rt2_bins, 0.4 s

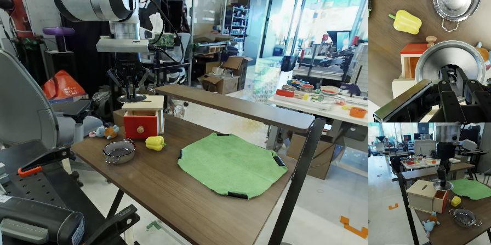R 598 263 172, 2 -1 -100, -75 66 -2, 17. Camera 244 -343 379, 65 64 -41, 72 -70 3

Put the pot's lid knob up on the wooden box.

0 166 154 124 128 128 128 255
